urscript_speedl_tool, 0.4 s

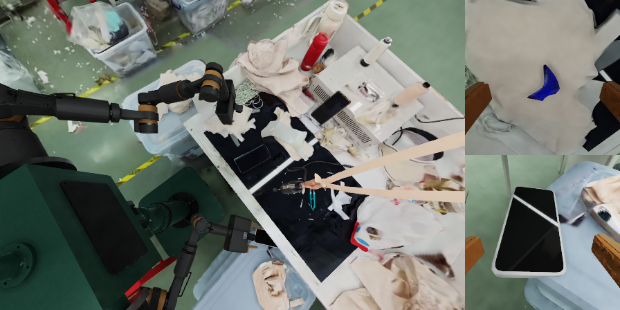R 110 860 -198, 84 48 -26, -21 -16 -96, 72. L -4 701 339, 18 98 -2, -13 0 -99, 72. Camera 1228, 0 98 22, 100 0 0

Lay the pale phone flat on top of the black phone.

speedl(in_tool([-0.001, -0.007, 0.024, -0.02, 0.00, -0.01]), a=5) # right
rq_move(1) # right
speedl(in_tool([0.000, 0.000, 0.000, 0.00, 0.00, 0.00]), a=5) # left
rq_move(1) # left
